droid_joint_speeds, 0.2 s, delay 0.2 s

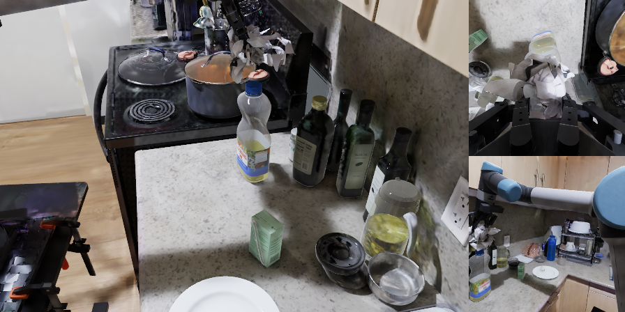R joints -174 -75 68 -107 -93 185, 678 195 394, 41 0 -91, 0 100 0, 38. Camera 578 -691 719, 7 80 -60, 100 -9 0

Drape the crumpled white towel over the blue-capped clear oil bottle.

[0.01, 0.08, -0.12, 0.20, 0.00, 0.01, 0.99]
